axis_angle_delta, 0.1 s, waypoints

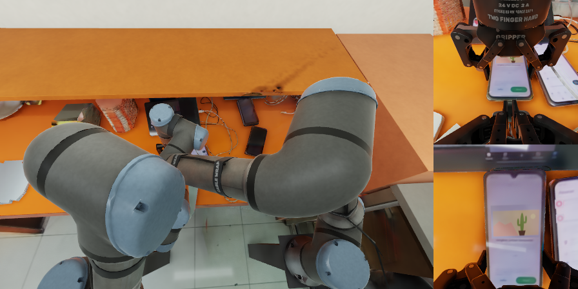R 449 136 6, 5 1 -100, 16 -99 0, 80. L 378 124 16, 75 12 -65, 16 -99 0, 10. Camera 71 -7 759, 48 -5 -87, -6 -100 3

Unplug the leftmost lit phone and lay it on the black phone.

right position: 0.0 -0.1 0.7; rotation: -0.38 -0.87 -0.31 0.3; gripper: 6.7
left position: 0.0 0.0 0.8; rotation: -0.17 -0.23 0.96 0.8; gripper: 0.0
